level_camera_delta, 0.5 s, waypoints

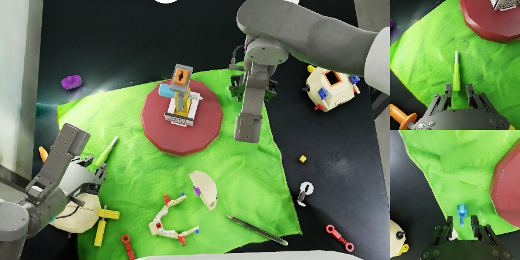R 111 849 341, 0 100 1, -99 0 13, 30. L -194 857 204, 31 75 58, 87 1 -49, 24. Camera 891, 0 95 31, 100 0 0

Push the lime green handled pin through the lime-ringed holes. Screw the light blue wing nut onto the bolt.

R500513500500500500501 L501503503500500500499
